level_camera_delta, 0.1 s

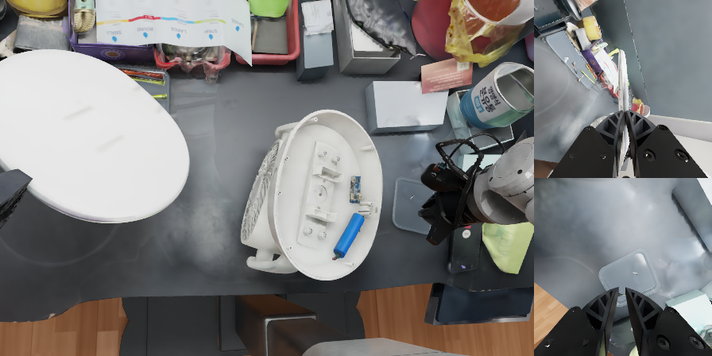R 412 658 80, 0 100 0, 60 0 80, 11. L -153 395 67, 46 44 77, 32 -89 32, 8. Camera 712, 18 97 19, 98 -18 0

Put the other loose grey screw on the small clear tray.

R501511500500500500498 L500500500500500500492
